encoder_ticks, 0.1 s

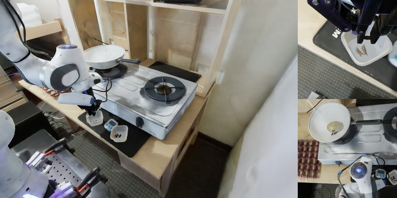R joints 42 -1 -29 -162 -1 161 -15, 362 80 74, 0 0 -100, 47 -89 0, 17. Camera 101 -466 624, 61 44 -65, 58 -81 -1
2521,2038,1713,210,2032,3884,1875,17

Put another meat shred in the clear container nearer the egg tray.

2516,2042,1717,214,2033,3885,1872,16
